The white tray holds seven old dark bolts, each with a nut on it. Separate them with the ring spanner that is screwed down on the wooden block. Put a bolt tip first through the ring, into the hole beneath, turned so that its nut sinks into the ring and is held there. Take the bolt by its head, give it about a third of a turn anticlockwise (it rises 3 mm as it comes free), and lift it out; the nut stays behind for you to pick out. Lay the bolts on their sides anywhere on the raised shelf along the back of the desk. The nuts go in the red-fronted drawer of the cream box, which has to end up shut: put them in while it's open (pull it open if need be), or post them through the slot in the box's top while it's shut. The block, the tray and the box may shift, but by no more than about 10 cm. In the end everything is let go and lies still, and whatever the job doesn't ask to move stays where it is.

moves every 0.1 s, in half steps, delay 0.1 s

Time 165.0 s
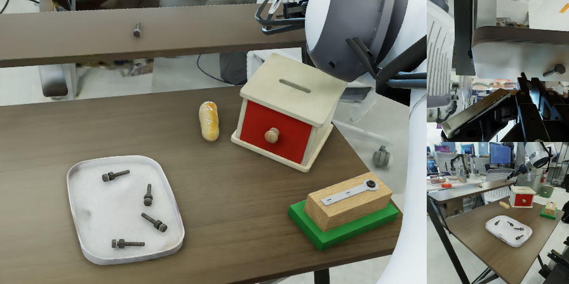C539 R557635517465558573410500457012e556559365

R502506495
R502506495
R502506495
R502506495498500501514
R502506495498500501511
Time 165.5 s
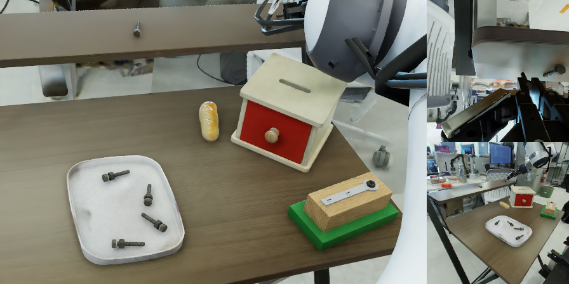C539 R557635517465558573410501457012e556559365

R502504495498500501511
R500492500
R499462503
R500442500
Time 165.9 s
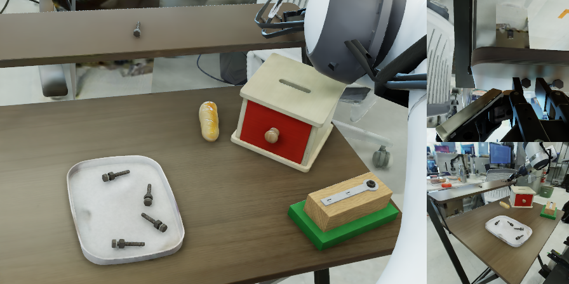C539 R557639515465560572410500457024e556559365

R506426483499502498500
R513420463492504498500
R522432433485506494500
R525446410479508491500
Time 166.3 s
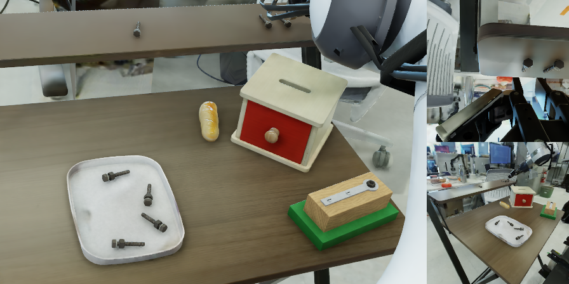C539 R560630514467561572409500458024e556552363

R520464406477508492500
R521478394474510490500
R520486390473510488500
R521490383471512489500
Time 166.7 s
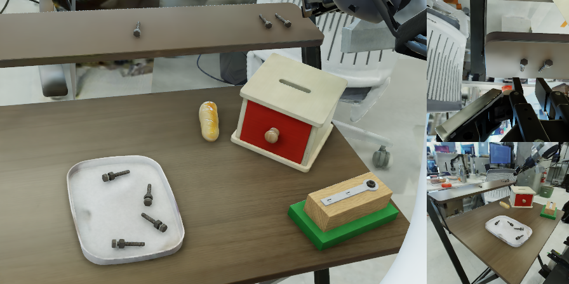C539 R564627504472568568407500462024e554540358

R511488406479508491500
R510488407476510490500
R513492405476510490500
R515496397471512489500
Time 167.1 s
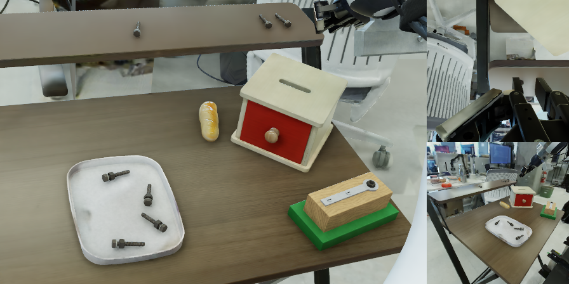C539 R569628491479577560405499468024e551530353

R506494416477508492500
R505494415477508492500
R504498410474508494500
R508502401469510494500
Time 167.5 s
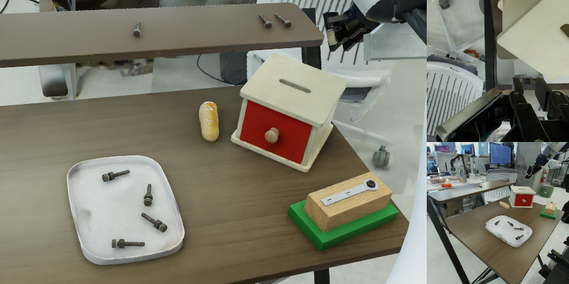C539 R573629479487585551403501474024e548524349

R500498422477506497500
R500500422477506497500
R501504417473506497500
R505508407470508496500
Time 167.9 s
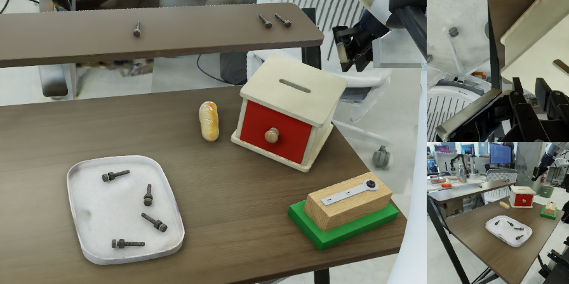C539 R578632466493592539402501481024e545519345

R499502429477506497500
R499504429478506498500
R499510425476506498500
R506516416471508498500
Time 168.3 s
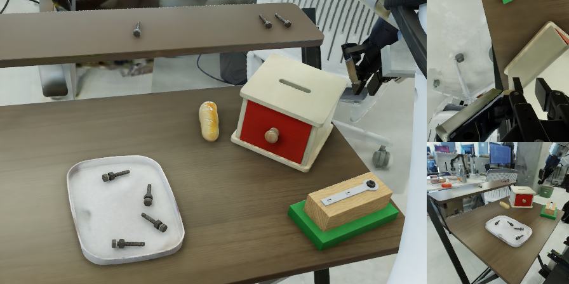C539 R581635454497596528401500487024e543516342

R500508436478506498500e503482480
R500514438478506498500e506484485
R500520436478506498500
R504522434477506499500
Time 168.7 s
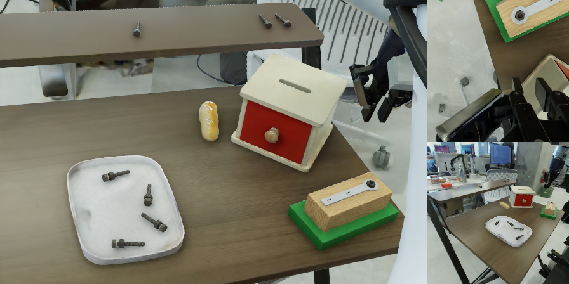C539 R584639444499599517400500491024e543515341

R507532439478506498500
R504534450481504499500
R500534463483504498500
R498536480487502498500
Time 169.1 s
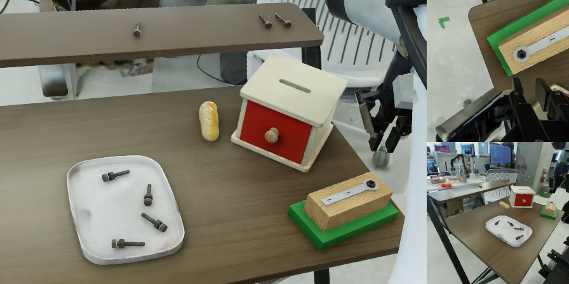C539 R586646433499600505400499497024e543515341

R497534495489500497500
R496532505492498498500
R494528510494498497500
R494520517
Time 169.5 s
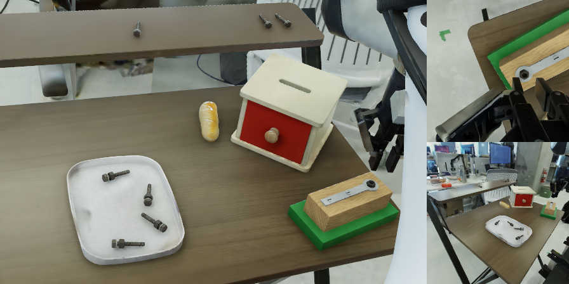C539 R587651429499600501400499499024e542517343

R491516521
R491516526
R491516528
R490520531
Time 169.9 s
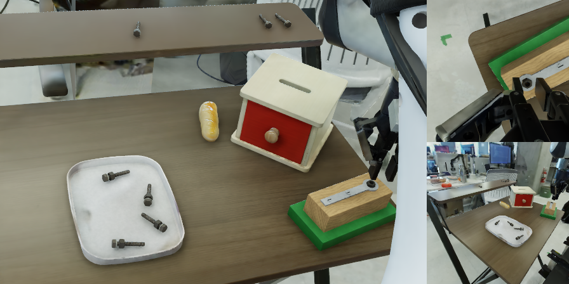C539 R587653428500600499400500499024e542518344

R490516531
R489512534
R492508534
R490504535
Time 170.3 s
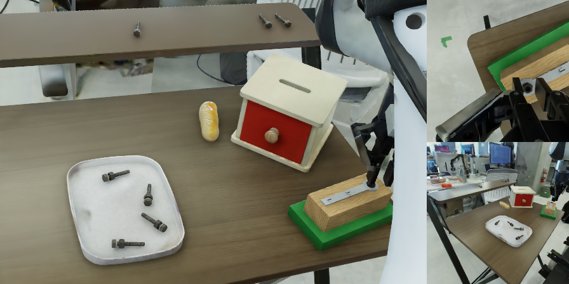C539 R587655427501600498400501498024e542520345

R492502534
R492502534
R493502529
R497504520
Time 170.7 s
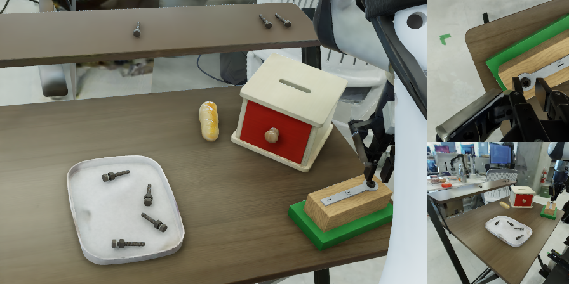C539 R586655430500600499400500498024e542520346

R500504512
R500502504
hold
hold
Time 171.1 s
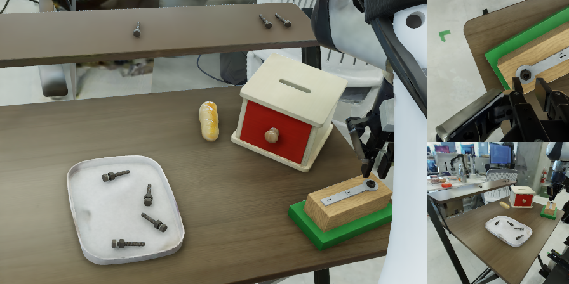C539 R586656432500600500400500497024e542521347

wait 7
R498502497
R498506497
R499508498
R499512498
R501516497
R501518497
R503522496
R503522496
